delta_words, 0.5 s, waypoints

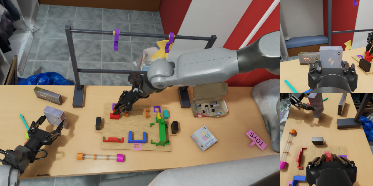R 0 816 436, -50 86 -10, -6 8 100, 20. L -232 788 376, 29 25 92, 95 0 -30, 70. Camera 873, 11 83 55, 99 -14 0

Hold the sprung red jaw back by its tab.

R right 1 down 3 away 12 tipaway 0 close 8 L right 0 close 6
